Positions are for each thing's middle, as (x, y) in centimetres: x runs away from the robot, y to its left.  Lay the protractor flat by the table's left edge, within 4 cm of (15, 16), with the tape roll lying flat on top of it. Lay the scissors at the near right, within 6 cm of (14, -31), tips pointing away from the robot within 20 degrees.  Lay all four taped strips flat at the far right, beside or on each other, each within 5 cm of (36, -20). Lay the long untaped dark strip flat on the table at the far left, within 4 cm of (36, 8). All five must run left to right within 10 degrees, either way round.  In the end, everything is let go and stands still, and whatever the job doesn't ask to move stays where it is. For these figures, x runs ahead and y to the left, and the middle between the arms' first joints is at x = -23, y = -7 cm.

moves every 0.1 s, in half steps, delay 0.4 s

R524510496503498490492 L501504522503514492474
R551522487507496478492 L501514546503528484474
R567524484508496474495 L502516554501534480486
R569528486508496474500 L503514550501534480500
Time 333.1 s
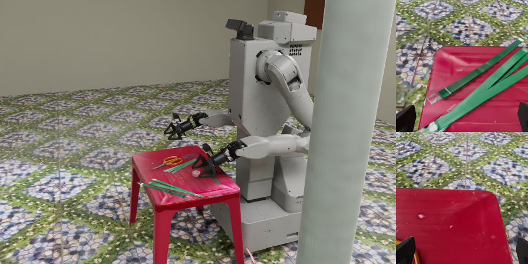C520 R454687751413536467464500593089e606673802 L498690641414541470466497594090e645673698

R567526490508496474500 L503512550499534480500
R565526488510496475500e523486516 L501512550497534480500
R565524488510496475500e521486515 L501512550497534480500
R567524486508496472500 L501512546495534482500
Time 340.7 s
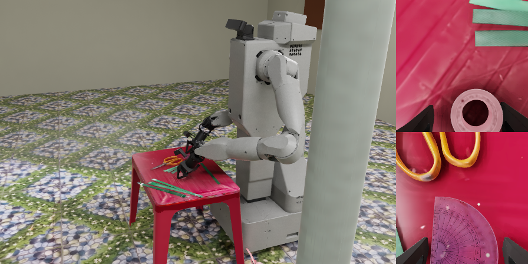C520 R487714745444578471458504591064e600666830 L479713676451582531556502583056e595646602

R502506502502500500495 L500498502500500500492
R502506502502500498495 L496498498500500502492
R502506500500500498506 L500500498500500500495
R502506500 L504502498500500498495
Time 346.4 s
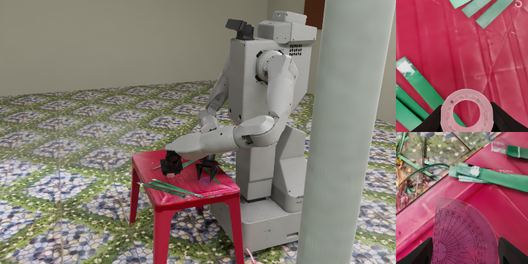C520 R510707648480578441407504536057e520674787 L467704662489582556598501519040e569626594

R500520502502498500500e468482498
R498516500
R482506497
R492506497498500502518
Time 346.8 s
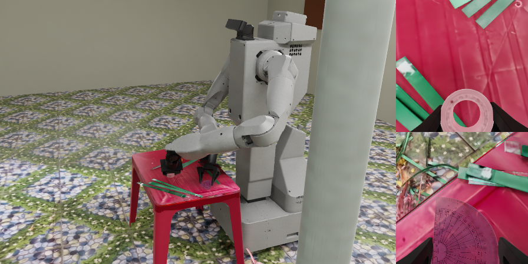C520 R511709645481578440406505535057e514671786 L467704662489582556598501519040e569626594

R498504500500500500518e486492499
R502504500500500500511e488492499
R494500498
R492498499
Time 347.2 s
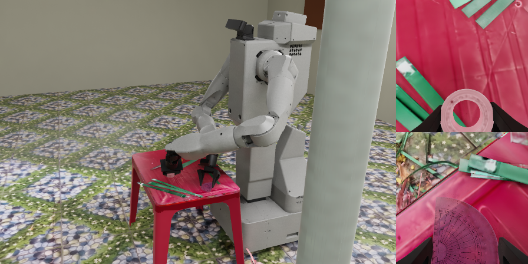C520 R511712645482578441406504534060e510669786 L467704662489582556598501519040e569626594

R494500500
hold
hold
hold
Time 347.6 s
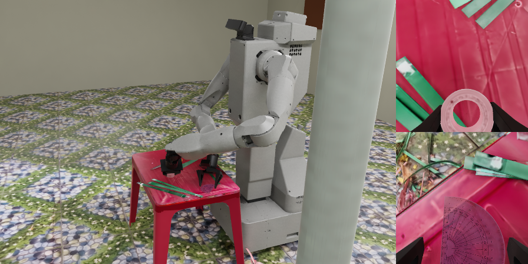C520 R512713645483578440406505533073e509668786 L467704662489582556598501519040e569626594

hold
R500472502
R500444504
R493436522500502498500
R485446539500506498500e476484534
R478474561500508500495e472480554 L518500477
R472488568500508500495 L533498456
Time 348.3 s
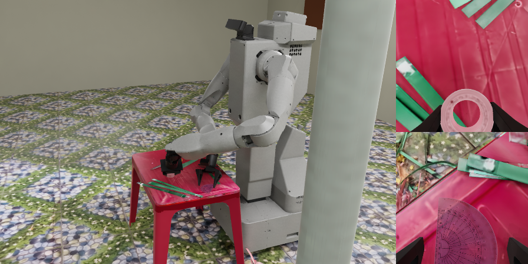C520 R511710646482578441406504534073e509668786 L467704662489582556598501519040e569626594

R463494570500510500492 L546498439
R471502570502510498492 L547502429
R477504571502508498492 L548500435
R479506571500508498492e493478570 L550498443
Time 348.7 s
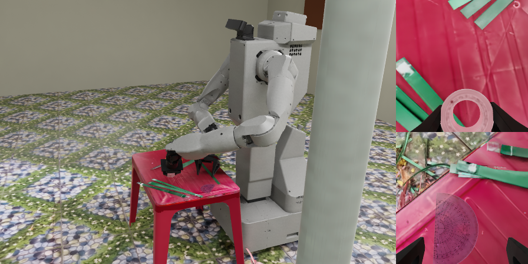C520 R510700652481578440407505537072e505666791 L467704662489582557598501519040e569625594

R473504572500510498492e491474570 L559498460
R469504572500510500492 L566500468
R468502568500510500492 L571500485e569486486
R466502566500510500494 L574502497500500502500e569488488
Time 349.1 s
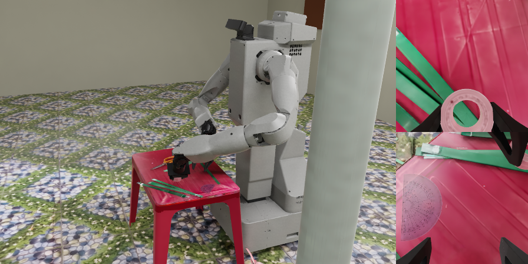C520 R502699665476578442410504543060e505664804 L476704650489582556598501519040e579621589

R464504564500510498500 L578508509
R460504562500508498500 L579508513
R454502557500508498500 L573510515
R450502553500510498500 L569512515
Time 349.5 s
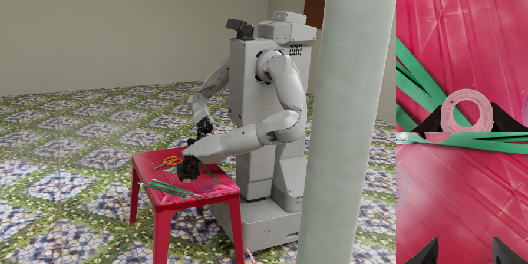C520 R495699679471577444414504550046e504658818 L488702645488582556598501519040e591617585

R447502547500510498500 L559526510
R445502543500510498500 L554540507
R443504540500510500500 L530540504
R437504540502510500500e504486524 L512534501
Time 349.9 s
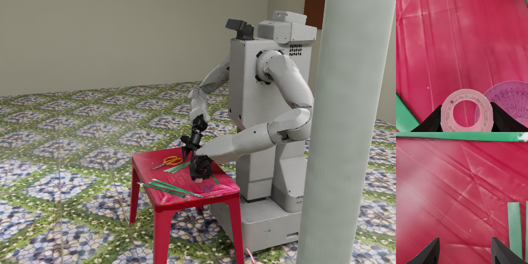C520 R485700690467577445417505556045e504653828 L502704648488581557598502518040e602615583

R437504538502508498500e505488522 L500526498
R440502536500508498500 L496518502
R448512537500508498500 L498508504500500502518
R452510533500508498500 L498502504500500502518
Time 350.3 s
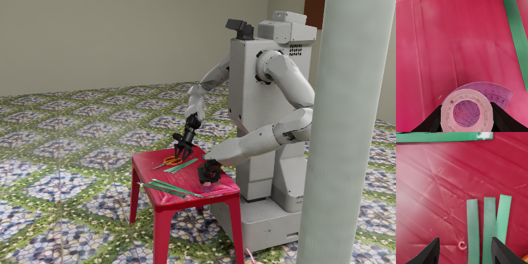C520 R476700697465577447421505561045e503649834 L511710651489582557598501518040e606614583

R462504524500506498500 L500502502500500500512
R471506518500506498500
R475510514
R477512513500504500500
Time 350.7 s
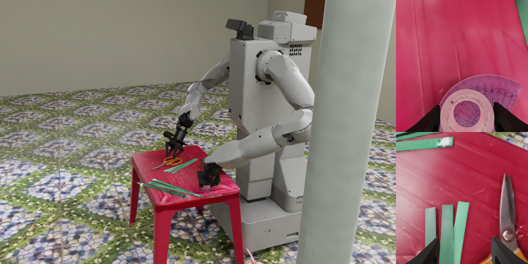C520 R462700705461577449425505566045e503646838 L511713649488582556598502519051e606615584

R479510513
R488506507
R494508504
R498512502
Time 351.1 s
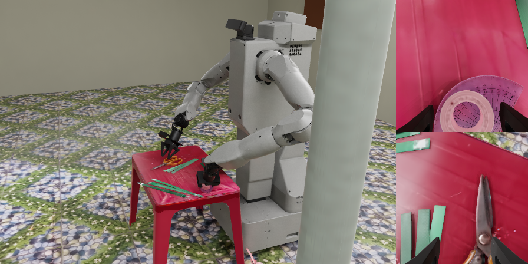C520 R456701708460577451427506568045e503645839 L511713649488582556598502519057e606616584

R500514500
R502518498
R504516498
R504510498
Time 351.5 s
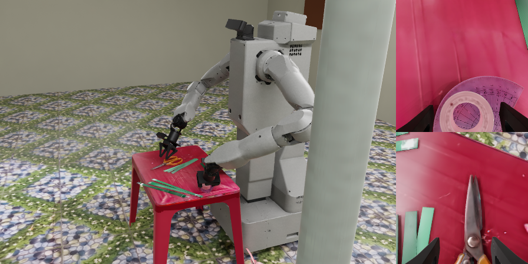C520 R453703710459577451428505569045e503645840 L511713649488582556598502519057e606616584

R506504496
R506502496
R506502496
R506502496
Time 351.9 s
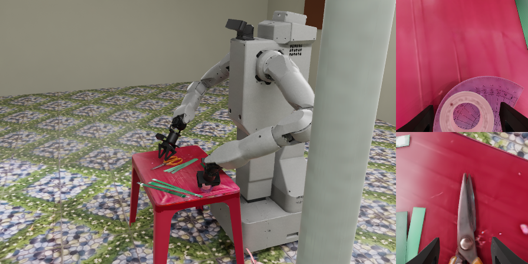C520 R452705711458577452429504570045e503645840 L511713649488582556598502519057e606616584

R504502496
hold
hold
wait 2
R494514500 L498474498
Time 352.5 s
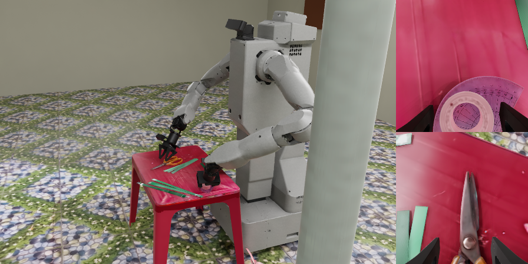C520 R453706710459577452428505570045e503645840 L511713649488582556598502519057e606616584

R490528499 L496448498500498500500
R494534502 L479440491498486502500
R500528500 L456444473494472504500
R502520500 L448464469492466501494
R500514500 L448478473494466500494
R498510500 L446488474494464500488
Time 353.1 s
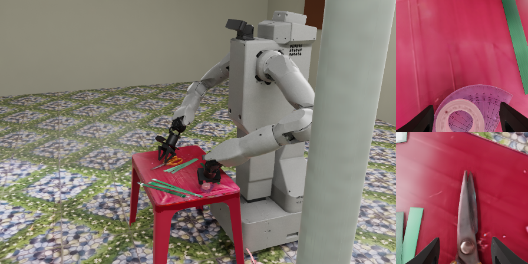C520 R451709710458577452428505569045e503646839 L511709651488582556598501520057e606614583

R498508500 L445494476494464500488
R500508500 L445496480494466500488
R502508500 L447498481496466500492
R502504500500500498494 L449502481496464498500e483534513
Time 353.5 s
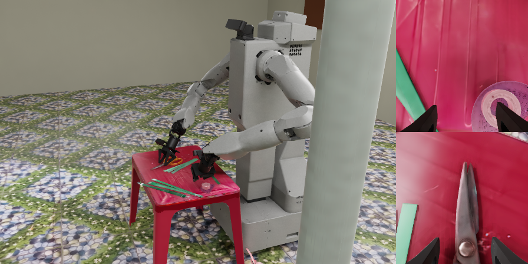C520 R452712710459577452428505569045e504647838 L502702646476584549592503540051e607612583

R500502498500500498494 L449504481494464498500e481538515
R500500500500500500488 L453512487496466496500
R500500500500500500488 L457514489498466494500
R498500500500500500488 L453514485496468496500
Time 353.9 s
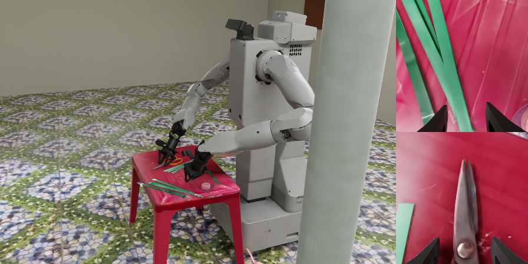C520 R451714710459577452428505570044e504647838 L488700639463586535576507565033e603615584

R498500500500500500488 L453516487496472498500
R498500500500500500488 L474528498500484498500
R498500500500500500488 L496540506
R500486500500500500494 L506528504
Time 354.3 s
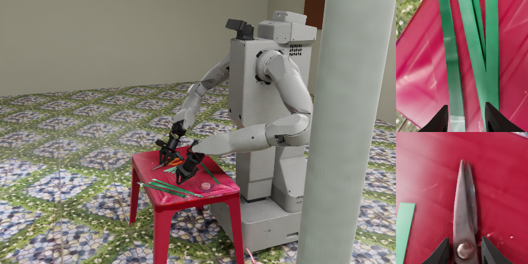C520 R452714710459577451428505569027e504647838 L478701635457588521557508582032e599622587

R500474502500500500494 L504510500e494488494
R502478500500500500494 L498498498e493482491
R498474498500500500504 L492486495
R496474502 L487482487
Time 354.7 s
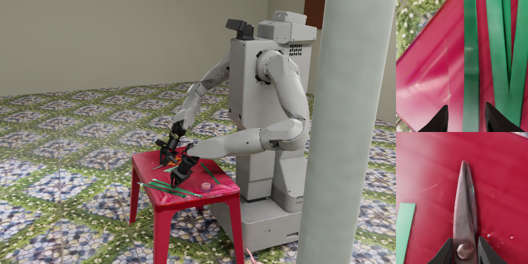C520 R452714710459577451428506569022e504647838 L473706634456589516549508587032e595627589

R496472502e504498506 L495492490
R496474500e506500506 L502500496
R498480502 L504502500e494484494
R506486502 Le493482491
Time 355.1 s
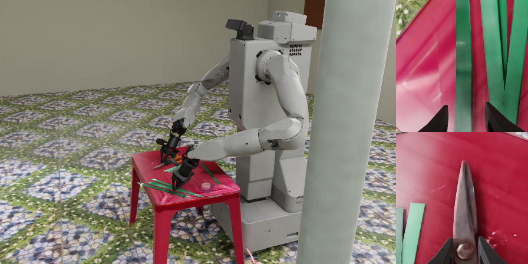C520 R453711709460578451428507569022e504647838 L474708634457589516549507587032e594626589

R504484502 L492492495
R500486502 L488488495
R498490502
R498494502 L506508504
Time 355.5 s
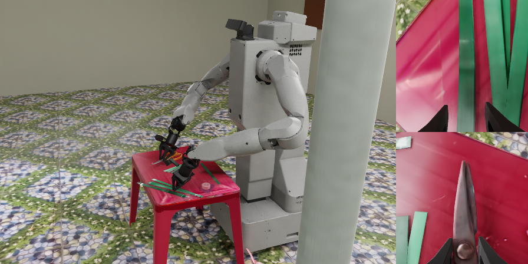C520 R452706709460577451428506569022e504646838 L475709634458589516549507587032e593625588

R500496502 L506508502
R500494502
R500496502
hold
